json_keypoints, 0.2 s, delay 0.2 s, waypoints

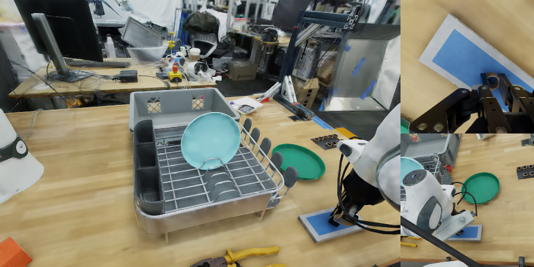R 319 117 32, 3 0 -100, -63 77 -2, 18. Camera 125 539 480, 79 -20 -58, -21 -98 5
{"arm": {"points": [315.0, 116.6, 151.8, 330.9, 101.9, 32.3, 306.6, 131.7, 31.6]}}

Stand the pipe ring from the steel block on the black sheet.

{"arm": {"points": [314.4, 168.3, 139.9, 319.4, 159.3, 19.9, 307.0, 175.0, 19.9]}}
